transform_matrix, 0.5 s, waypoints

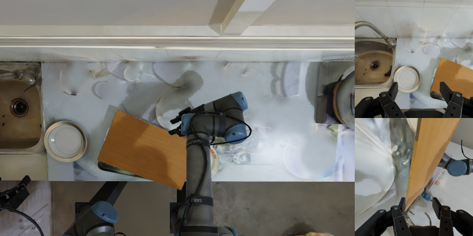R 485 -173 116, -40 82 -41, -63 8 78, 61. L 375 292 404, 45 -4 -89, 0 -100 4, 88. Camera 612 -198 1007, -10 0 -100, 0 -100 0
right matrix: -0.672 -0.626 -0.396 0.485 -0.561 0.082 0.824 -0.173 -0.483 0.776 -0.406 0.116; gripper: 0.061
left matrix: 0.892 -0.004 0.452 0.375 0.016 -0.999 -0.039 0.292 0.452 0.042 -0.891 0.404; gripper: 0.088

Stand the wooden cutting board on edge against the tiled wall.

right matrix: -0.824 -0.285 -0.490 0.501 -0.536 0.110 0.837 -0.156 -0.184 0.952 -0.243 0.073; gripper: 0.057
